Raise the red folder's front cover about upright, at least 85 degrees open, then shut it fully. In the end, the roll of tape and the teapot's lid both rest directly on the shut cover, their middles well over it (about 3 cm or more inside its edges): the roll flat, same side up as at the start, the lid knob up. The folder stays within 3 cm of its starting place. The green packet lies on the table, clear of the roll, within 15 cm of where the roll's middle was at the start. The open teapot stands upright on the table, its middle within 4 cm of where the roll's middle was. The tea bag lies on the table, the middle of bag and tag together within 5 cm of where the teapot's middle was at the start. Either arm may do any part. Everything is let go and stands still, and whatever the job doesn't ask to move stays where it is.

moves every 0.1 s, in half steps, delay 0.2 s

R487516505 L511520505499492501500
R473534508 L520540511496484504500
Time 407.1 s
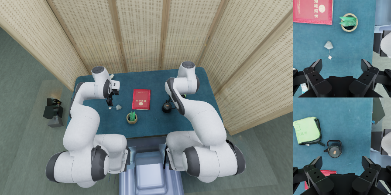C560 R552727381503600500504500400085e553643263 L428730377501600498502498400085e429642262

R461550512500502500493 L530558518494480506500
R458554515500504500493 L532560522494476506500
R459550517501504501491 L530558520497476506500
R459552517 L530560518496478507500
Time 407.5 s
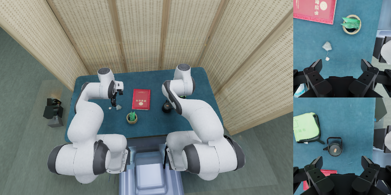C560 R545735383503600500503500400078e553641268 L433740380498600494517495402085e430640269

R459552514499502501493 L532560516494476506500
R459552514 L532558519494476506500
R459550517500504500493 L532558522496476504500
R458552515 L533558520494476506500
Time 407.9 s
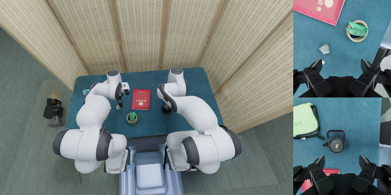C560 R537746386502600499502499400070e552638276 L439752383495599490535492407085e432637282

R458552512501502501493 L532558519494476506500
R458552515 L532558522496478507500
R459552517501502501493 L529558522496478507500
R458552515499504501500 L530560520494476506500
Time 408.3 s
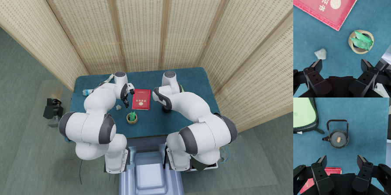C560 R528757389502600500500500400063e550636288 L446765386493599485551491415085e433636299

R458552515499504501493 L530558520494476506500
R459550517 L530558520496478507500
R458552515501502501493 L532558519496478507500
R458552515 L533560520494476506500
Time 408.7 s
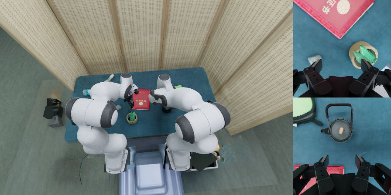C560 R520768391501600500498500400056e548636301 L452777389492598480566490426085e433638316

R459552517500502500493 L532558522494476506500
R459550517 L530556520496478507500
R476530511 L516532512499488504500
R479526508500502500500 L506510506
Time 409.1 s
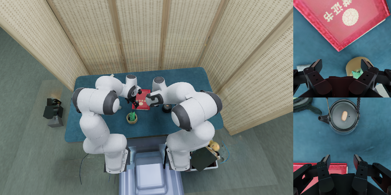C560 R511779394500600499496500400047e545637314 L459790393492596475579491439085e433643330

R480524509 L496494502
R473534511 L499496499
R482524508
R489514506501502499493
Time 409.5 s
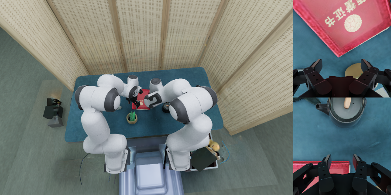C560 R507784395500600499496499400047e544639322 L459791394492596475580491440085e434645333

R490512504501502499493
R487518505500502500494
R490516507
R490512507
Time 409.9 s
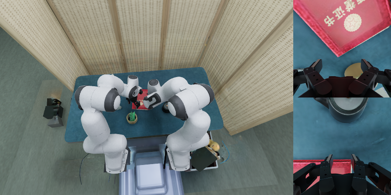C560 R504788396500600500494500400040e543641327 L459791394492596475580491440085e434645333

R490512504
R489514503
R493512504
R496506504
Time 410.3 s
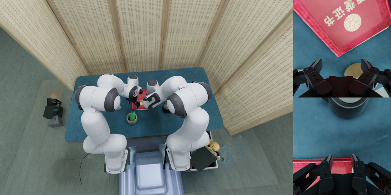C560 R503790397500600500494500400040e542642329 L459791394492596475580491440085e434645333

hold
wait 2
R499518501 L501522501
R497534500 L504544501
R496544502 L504550501
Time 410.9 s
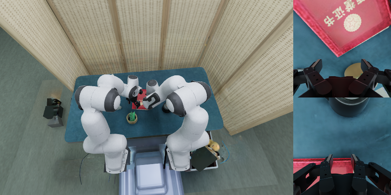C560 R502791397501600500494500400040e541644332 L460791394492596475579491440085e434646335

R497540503 L500538503
R496526504 L499518504
R496518502 L497516503
R493508502 L503512500
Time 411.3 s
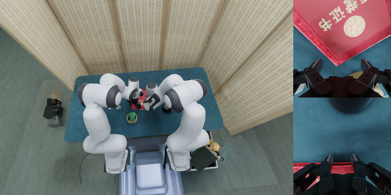C560 R502799397500600499494499400040e540647338 L460800394492596475579491440085e434649341

R492504503 L507504501
R493502502 L510498501
L511498500
L510500498
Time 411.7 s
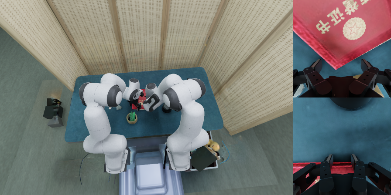C560 R500800397500600500494500400040e539648339 L462801394492597475579491440085e435650342

L513500498
L511500500
L508500500
R496500502 L507492498499502499500
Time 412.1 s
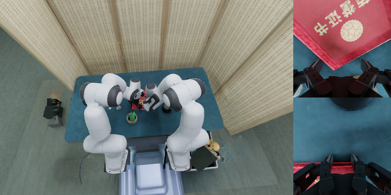C560 R501800397501600499494500400040e539648340 L463801394492596475580491440085e435650342

R496500502 L508484497498502496500
R496500502 L510464498498500484500
L511450497499500472500
L515442495499500463500
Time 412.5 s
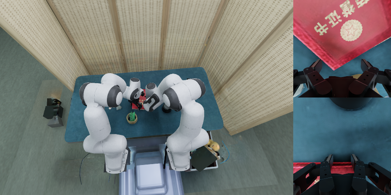C560 R501800397501600499494500400040e539648340 L463798394495596474579488440085e434648339

L517442494498500462500
L514466494497502477500
L515470495498502482500
L518470495500500480500
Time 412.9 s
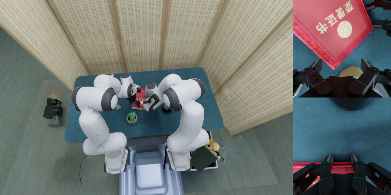C560 R500800397500600500494500400040e539648340 L464787394518595473574469440085e430644331

L521462495498500476500
L517476494498502484500
L513486495498500493500
R504500498 L507486498
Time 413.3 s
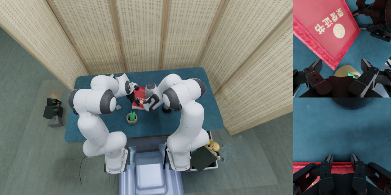C560 R499800398500600500494500400040e539648340 L467781393530591472569459440085e430642327

R506500497 L504482498
R506500497 L504482498
R506500500 L503486497
R506500500 L504486498499500499500
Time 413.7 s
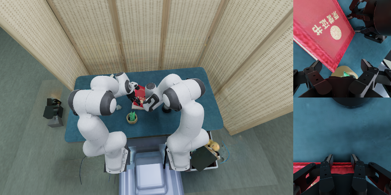C560 R499800397500600500494500400040e539648340 L468779394531591472569459440085e430641326

R504500498 L504486498
L501492499
hold
hold
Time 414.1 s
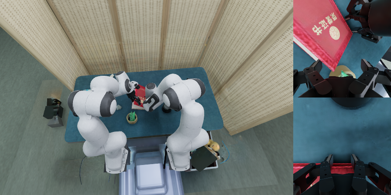C560 R500800397500600500494500400040e539648340 L469776394531591472568458440085e430640324

hold
R506488500 L510486496
R511476500 L521472495
R523462499501502501500 L535456498500500500488
R530460495501504501500 L541452503500500500488
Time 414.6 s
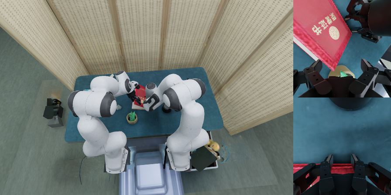C560 R502798397501600500494500400040e540646337 L471774393531591472568458440085e431640323

R539460493501506501500 L547460506500500506477
R542456493 L551468504500500508485
R541452495499504501500 L554474504500500517473
R542452493499506501500 L552474506500500520483
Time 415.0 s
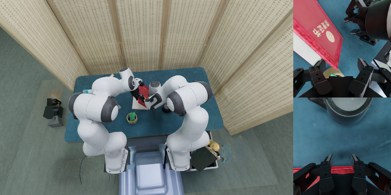C560 R510790397500600501490501400040e544642328 L481766394529592473569460440061e434639319

R542458493500506500500 L553480509501500523475
R546462492500504500500 L557488507500500520482
R551466493500504500500 L547498503500500517491
R554466496500506500500 L541500500500500514500
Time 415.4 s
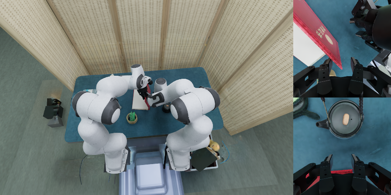C560 R519781395500600500486500401040e546638317 L493761395515595473574471440033e437639320

R558474494500506500500 L530502501500500511500
R556478493500506500500 L528502502502500510500
R559484493 L513502501
R559488493500504500500
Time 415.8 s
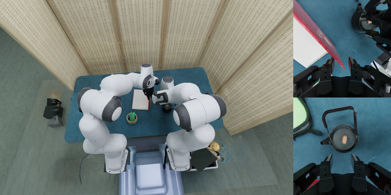C560 R532775394500600500481500402040e549636308 L501761394508596474576477440032e438641324

R561494494500506500500 L494500503
R562498496501506501500 L496500502
R535498498
R530498498501502499500
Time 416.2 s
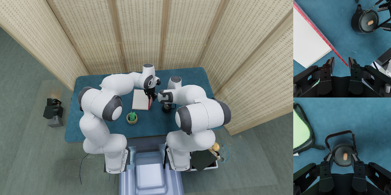C560 R545774392500600499477499403040e550635304 L501761394507596474577478440032e439641324

R527498498
R541498498500504500500
R528498499
R516498501
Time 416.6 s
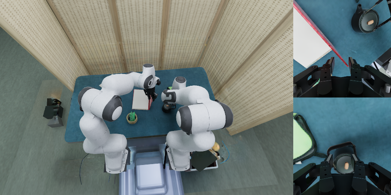C560 R552774391500600500475500403040e551635303 L501762394507596474577478439032e439641324

R511498500
R518498498501502499500
R520498500
R516498501
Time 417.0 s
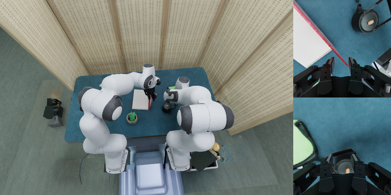C560 R555774391499600500474500403040e552635302 L501761394507596474577478439032e439641324

R514500502
R516500501
R513500501500502500500
R506498503
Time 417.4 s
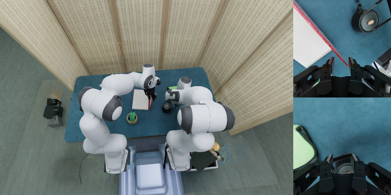C560 R558774390500600500474500403040e552635302 L501761394507596474577478439032e439641324

hold
R497498503
hold
hold
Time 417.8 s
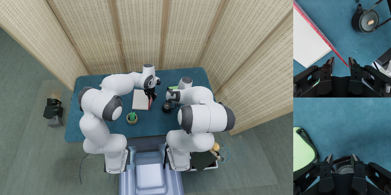C560 R559773390500600500473500404040e552635302 L501761394507596474577478439032e439641324

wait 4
R484502502 L480500503498500493500
R469504501 L460500504498500487500
R452504501 L439502503498500484500
R448506503 L438508502500500483500
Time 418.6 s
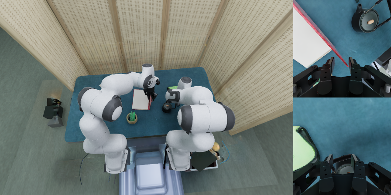C560 R556773391500600500473500404040e552635302 L497761395511596473576475440032e438641323

R448506503500500500495 L445514500500500480500
R446508501500500500495 L442518503500500480500
R448506503500500500495 L442524500500500480508
R451506503 L448526500500500480508
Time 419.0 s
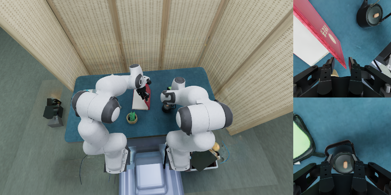C560 R543775391500600500473500404035e550635303 L482764396524593472571464440034e434639320

R472504504 L452536498500500486511
R493502502 L453540500500500494505
R506500503 L460546501501500499509
L460548501501500499505
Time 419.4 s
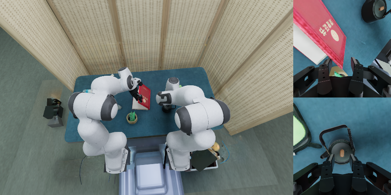C560 R538775391500600499473499404034e549635304 L472771395531591472569458440046e431640322

L462554500501500499509
L465558502
L472560504
L475558503
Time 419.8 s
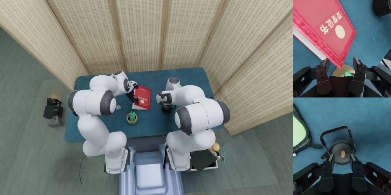C560 R538775391500600500473500404034e549635304 L465781395531591472568458440055e429642328

L479554505
L482548508
L486536509
L489528509
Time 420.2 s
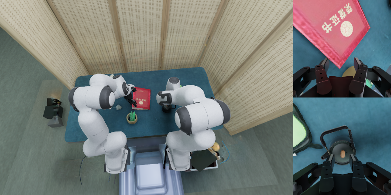C560 R538775391500600500473500404034e549635304 L460792395531591472568458440055e426646336

L480512506
L472504504
L480478500
L496456493500498500500
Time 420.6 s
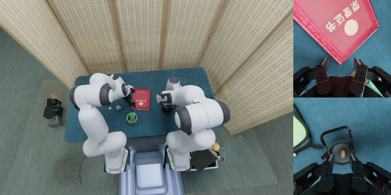C560 R538775391500600500473500404034e550635304 L456795397531591473569458440055e425647338

L508444480504484507500
L509452464509472514500
L507464452510468518500
L509466453510466518500
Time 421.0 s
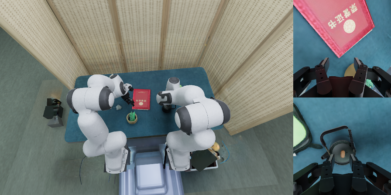C560 R538775391500600500473500404034e550635304 L455786394529593478577463447055e428642327

L510470452512468517500
L510476443510472515500
L507486443509470517506
L505490455505468518506
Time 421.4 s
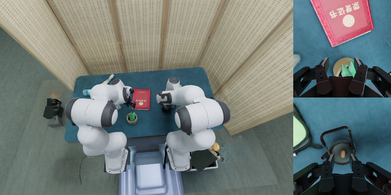C560 R538775391500600500473500404034e550635304 L457779383521597491591477465055e435637308

L505494460505470518505
L505498463503474517500
L502498469503480514500
L502500474502486510500
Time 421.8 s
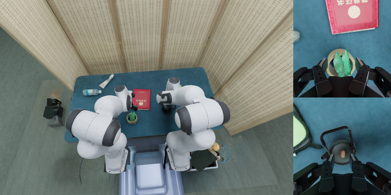C560 R538775391500600500473500404034e550635304 L458777374510599498599490486062e439636293

L502500483502488507500
L501502482502490507500
L500500483500492506500
L500500486500492506500
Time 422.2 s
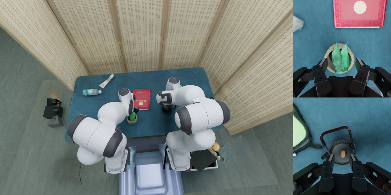C560 R538775391500600500473500404034e550635304 L459777370504600499600496495062e442637286

L501500487500492506500
L501502484502492507500
L498500490502494504500
L498500496
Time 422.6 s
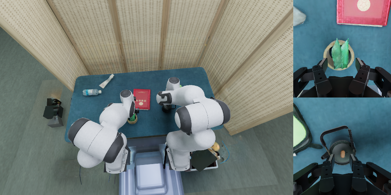C560 R538775391500600500473500404034e550635304 L459777367500600500600500501062e443638282

hold
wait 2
R497516497501506501500 L500520500499502499500
R494530497501510501500 L499536501
R497528497500508500500 L497532503
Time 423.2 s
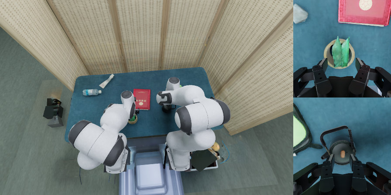C560 R538776391499600500472500404034e550636306 L459778367500600500600500502062e443638283

R499518501 L497522503
R500510503501502499500 L501516501
R499514501 L500522500
R499516499500502497500 L499520501
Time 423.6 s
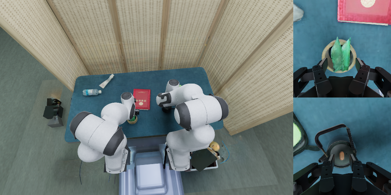C560 R538781391499600500468500405034e549636310 L459784367500600499600500501062e443637291

R500508500 L499510501
R500506503 L501510501
R500510503 L500514503
R501512501 L497516503
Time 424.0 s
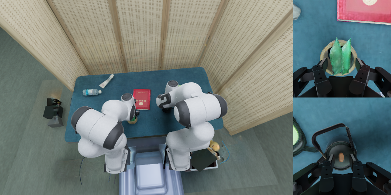C560 R537783390500600500467500405034e549636313 L459786367500600499600500501062e442636296

R501508501500502500466 L500510503
R501502501500502500466
R499500501500500500469 L503500500501502501460
R499502499500500500479 L500500497501502501460
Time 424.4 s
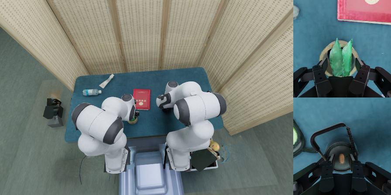C560 R538784391500600501467500406022e550637314 L459788367500600499600500501062e442636299

R500502497500500500488 L499500499500500500460
R500502497500500500488 L497502497500500500460
R500502497500500500488 L497504497500500500460
L497504497500500500460
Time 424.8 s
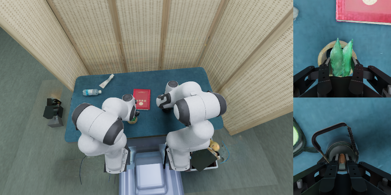C560 R538784391500600501467501406012e550637314 L460788367500600500600500501042e442636299

L497504497500500500460
L497504497
L497504497
L497504497
L497504497
L497504497
L497504497
L497504497
L497504497
R500482497 L491486497500496500490
R499460499 L487468499500492500490
R486440509500496500490 L470460502500480500490
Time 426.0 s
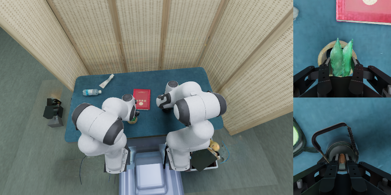C560 R538784391500600501467500406012e549636312 L459788367500600500600500502042e442637296

R471440519499492499490 L459464505500468500490
R456464532497490500490 L448484506500464500490
R449482539499492501490 L451490508500464500490
R447494544500488500490 L455496507500464500490
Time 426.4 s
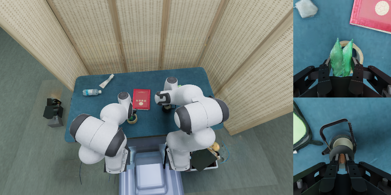C560 R532773394500600500472500404012e549636307 L450781368500600500597500523042e444637287

R446496542499484499490 L449498507500464500490
R447494544499484499490 L448504508500464500490
R447494544500486500490 L449508510500466500490
R447498544501486499490 L455520510500466500490
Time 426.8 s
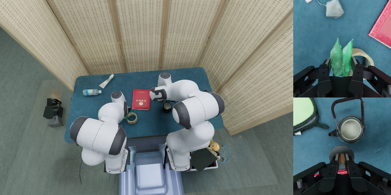C560 R521772403499600500482500402012e547637315 L440781369500600500587500550042e444637289

R446500542500488497490 L455530510500464500490
R447504544499488499490 L468544508500474500490
R449504545500486500490 L479552508500484500490
R450510544500486500490 L493556507501492501490
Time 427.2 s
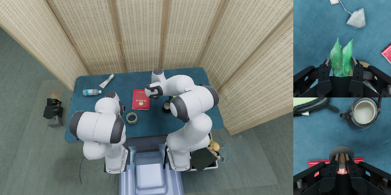C560 R509773412500600500492500400012e545640324 L430787370500600499572500569042e440637300

R449514542500486497490 L497556506
R449520542499486499490 L502542504
R452522542500488500490 L500530503e419516553
R456528541500488500490 L502522504e442514538
